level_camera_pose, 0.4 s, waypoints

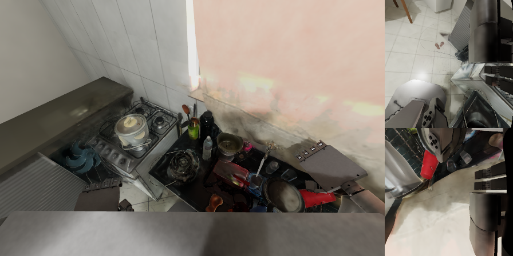R 543 572 235, 67 74 9, -31 38 -87, 87, tips -105 -30 155, -153 -121 150, -133 -143 151, -51 -80 42, -34 -101 42. L -324 644 105, -12 97 -21, -86 0 52, 129, tips -106 23 157, -177 161 136, -153 183 138, -46 83 41, -29 103 40. Base. Camera 915, -1 76 66, 100 1 0
R636643309567574509469538413087t500500500i500500500m500500500r500500500l500500500 L419661276488597479414500552129t500500500i500500500m500500500r500500500l500500500 B500500500

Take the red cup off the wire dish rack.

R658673294587548510491534406091t500502501i495495499m495495499r500500499 L419661276488597479414500552128t500501500r500500499
